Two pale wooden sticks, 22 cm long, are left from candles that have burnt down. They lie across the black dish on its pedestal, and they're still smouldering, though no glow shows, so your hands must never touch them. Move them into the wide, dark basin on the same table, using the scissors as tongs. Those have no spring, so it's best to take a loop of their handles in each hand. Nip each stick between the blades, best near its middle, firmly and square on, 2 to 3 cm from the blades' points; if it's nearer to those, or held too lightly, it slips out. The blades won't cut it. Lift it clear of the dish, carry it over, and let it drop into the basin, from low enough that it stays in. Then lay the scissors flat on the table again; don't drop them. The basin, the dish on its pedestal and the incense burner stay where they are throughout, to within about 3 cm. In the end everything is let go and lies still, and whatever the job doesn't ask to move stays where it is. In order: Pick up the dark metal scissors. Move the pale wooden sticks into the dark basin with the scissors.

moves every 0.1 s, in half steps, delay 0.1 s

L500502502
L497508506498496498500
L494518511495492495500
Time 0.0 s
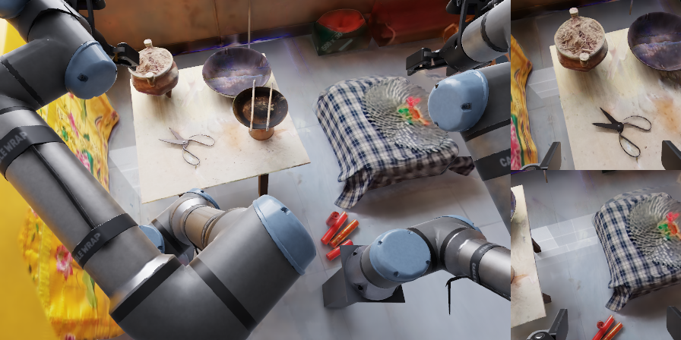C560 R603625387500587550600502498088 L419623390499587550600501500088

L493532519491488492500
L489546527488482490500
L490560535484478487500
L488574545482472487500
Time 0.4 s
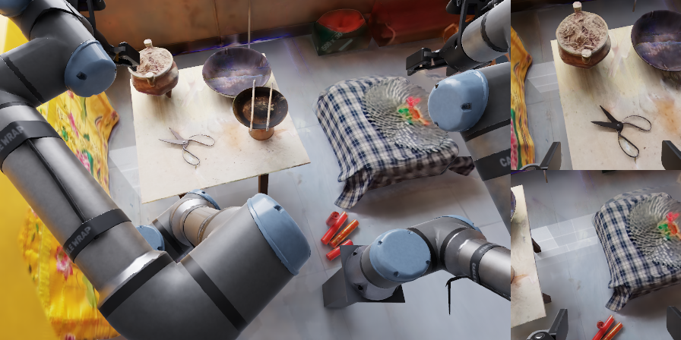C560 R603625387500587550600502498088 L418627392500588547600497506088

L491590551478466484500
L494602558476462486500
L501616563474458485500
L508628568473454489500
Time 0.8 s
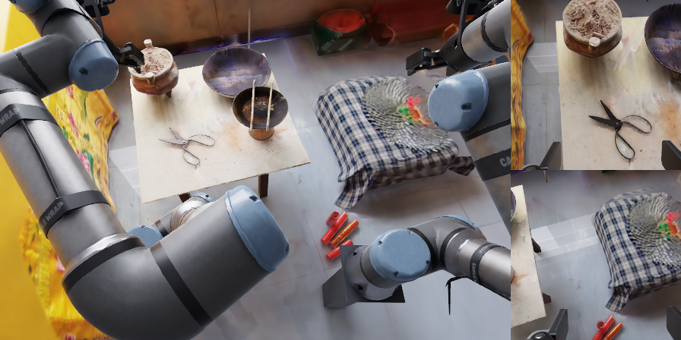C560 R603625387500587550600502498088 L417638399499592538598492521088

L516638572473450491500
L526648572472448495500
L534656571474444497500
L545662569475444502500
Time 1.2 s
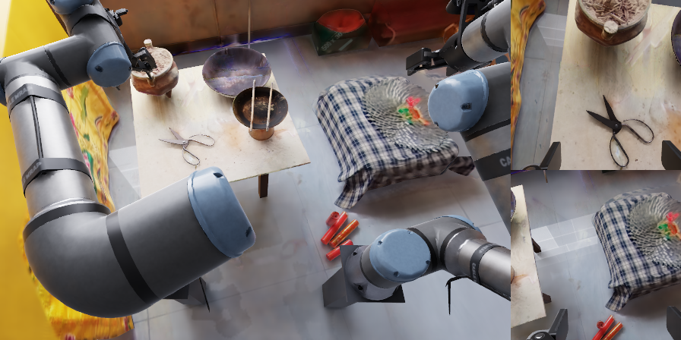C560 R603625387500587550600502498088 L418652406497596529592492539088

L554666564479442506500
L563668558482442511500
L568670551483444513500
L576668542487444516500
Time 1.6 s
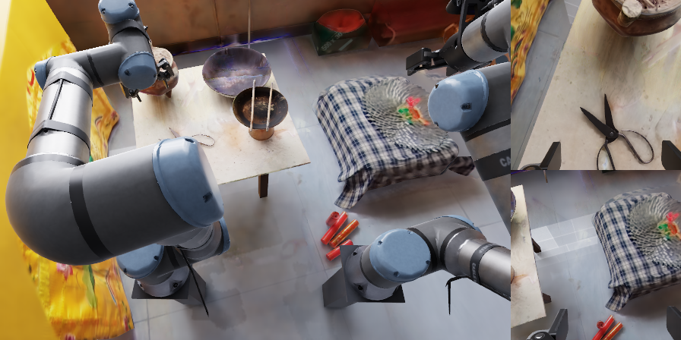C560 R603625387500587550600502498088 L424672414489598517580498560088

L579664534491446519500
L581658525496450522500
L582652517500452522500
L580644508502456523500
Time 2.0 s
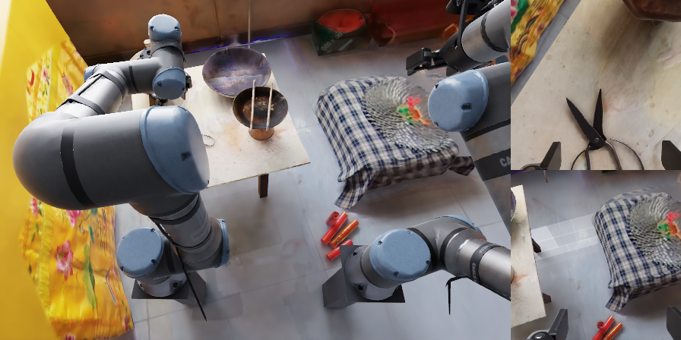C560 R603625387500587550600502498088 L433692419479597509564506576088

L577632502504460523500
L572620497506464521500
L566608494509468520500
L558594492509472518500
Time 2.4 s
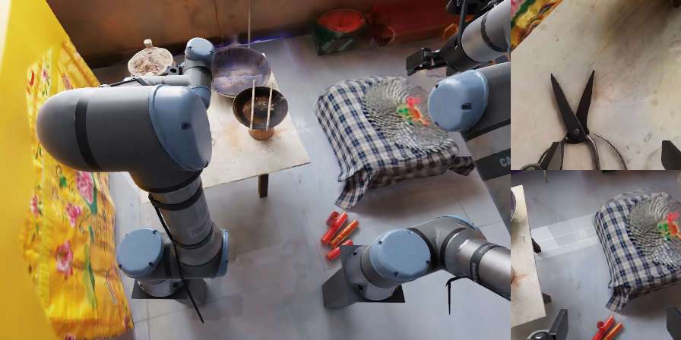C560 R603625387500587550600502498088 L443709420468594506547511587088

L548578490509476516500
L538562491508482514500
L528544493506488509500
L519530495503492507500
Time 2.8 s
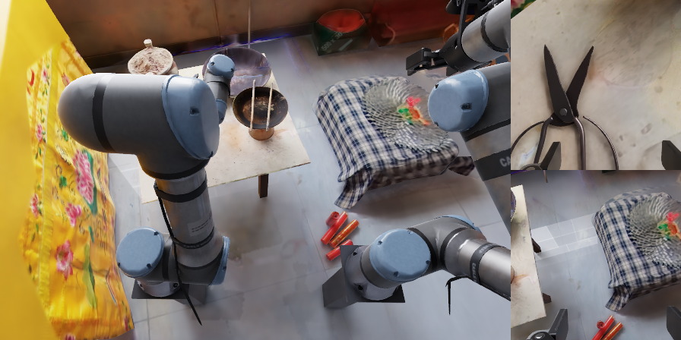C560 R603625387500587550600502498088 L449718419461592506538510592088

L511518496
L507510497
L504506499
hold
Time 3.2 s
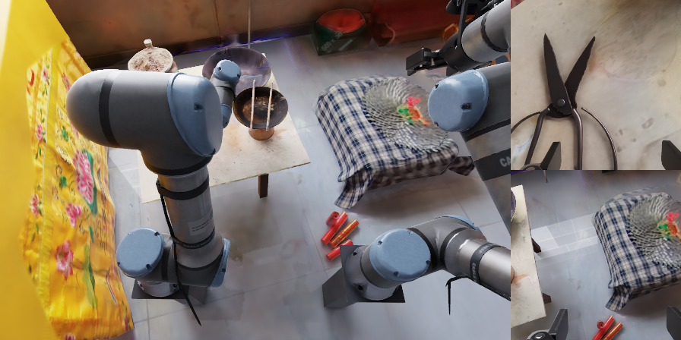C560 R603625387500587550600502498088 L450720418460591506536510593088

hold
hold
hold
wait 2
R500500500500520512500 L498504500506488499460
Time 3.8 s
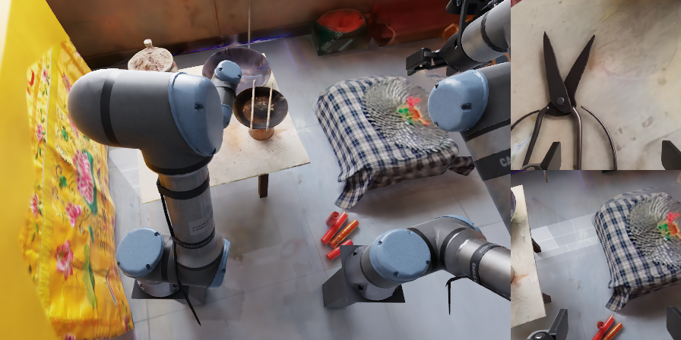C560 R603625387500587550600502498088 L451721418459591506536510593088

R500500500500540524500 L496508499513474498460
R500500500500560535500 L496512501517462497460
R500500500500574543500 L494516501521452496490
R500500500501572541500 L494518501517462497460
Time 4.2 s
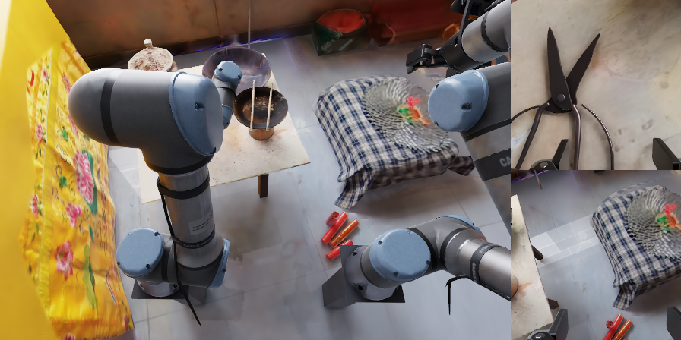C560 R603625387500587550598510484088 L450721418460591506528506596068

R500500500499566538500 L496520499511472498460
R500500500500556533500 L496518499506484499469
R500500500499548528500 L498518498502492498469
R500500500500542524500 L498516498502496500478
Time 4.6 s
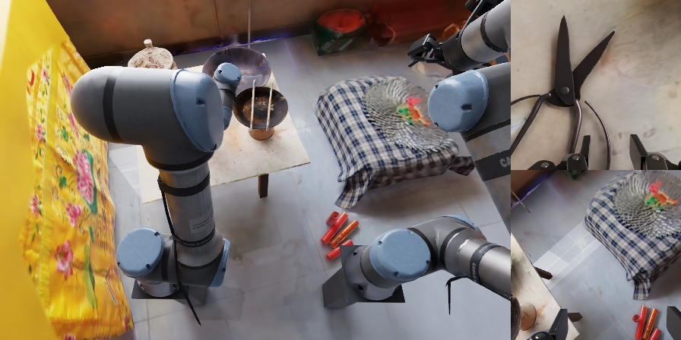C560 R603625387500587550586526456088 L450723419460591506515500599025

R500500500500538522500 L498516498500498500492
R500500500500536520500 L498514500
R500500500500534520500 L498512500
R500500500501532518500 L498512500
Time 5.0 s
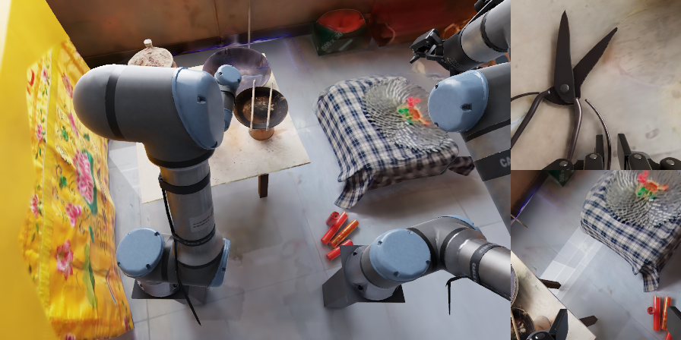C560 R603625387500587550575533443088 L450725419460591506514500599017

R500500500500526514500 L498510500
R500500500499526516500 L498508500
R500500500499528516500 L498508498
R500500500501532518500 L498508498
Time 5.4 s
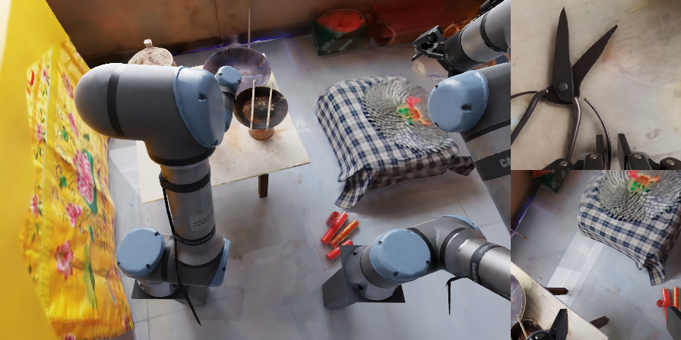C560 R603625387500587550565538434088 L450726419460591505514500599017

R500500500500536520500 L498510498
R500500500501532518500 L498508498
R500500500500540522500 L498508498
R500500500499548528500 L498508500
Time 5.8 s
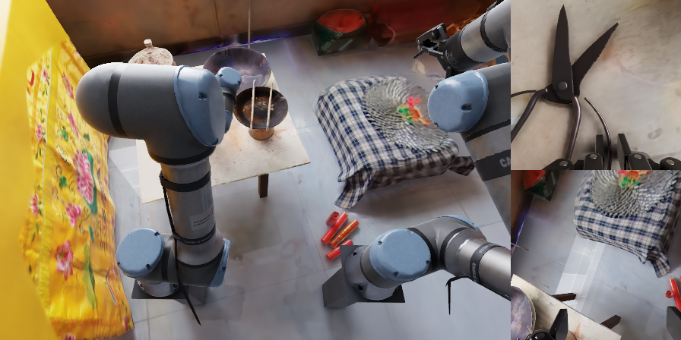C560 R603625387500587550552543426088 L450727419460591505514500599017

R500500500499548528500 L498508500
R500500500500558535500 L498508500
R500500500499566538500 L498508498
R500498500501554531500 L498508498
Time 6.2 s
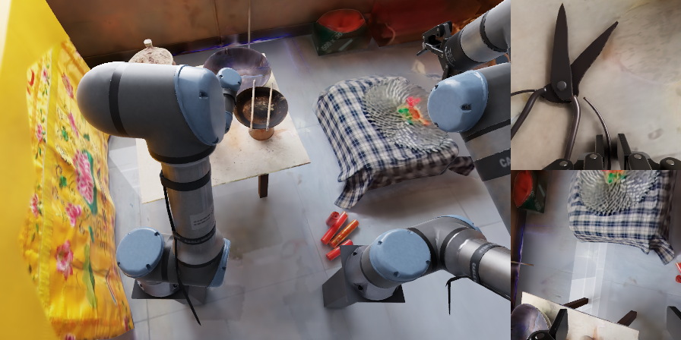C560 R603625387500587550532547418088 L450728419460591506514500599016

R500498500500538522500 L499508496
R500498502500522512500 L499508496
R500500500500500500500 L500500500
R500500500500500500500
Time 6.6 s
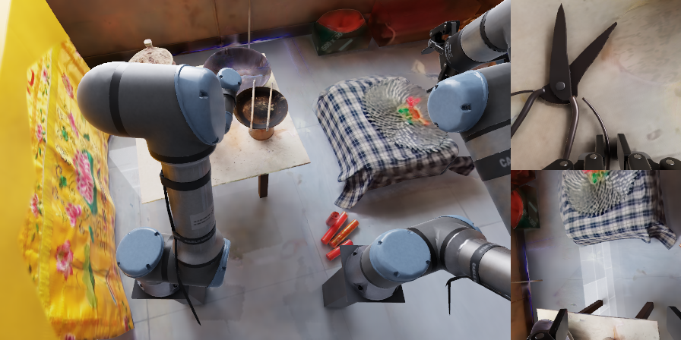C560 R603625387500587550512550414088 L450728419459591506514500599016

L500498500
L500488500
L500488498
L499488496
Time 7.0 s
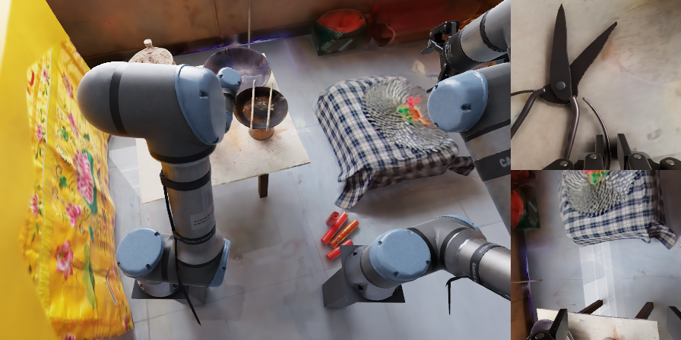C560 R603625387500587550512550414088 L450727419459591505514501599016

L499490496502500498484
L499494496502500498484
L499496496502500500484
hold
